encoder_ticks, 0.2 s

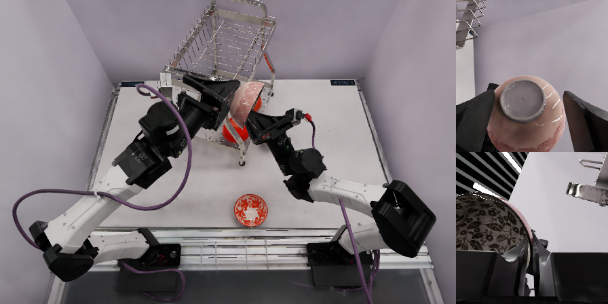R joints 47 78 38 73 11 88, 274 -9 408, 70 48 52, 38 36 -85, 5. L joints -48 65 78 -12 -18 -76, 271 36 477, 86 -50 1, -13 -19 97, 84. Camera -177 25 969, 51 2 -86, 0 -100 -3
2577,2936,2481,2873,2173,3054,5,1500,2790,2931,1915,1847,1182,84

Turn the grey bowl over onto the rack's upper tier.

2576,2933,2480,2874,2171,3053,0,1501,2791,2935,1902,1849,1182,44
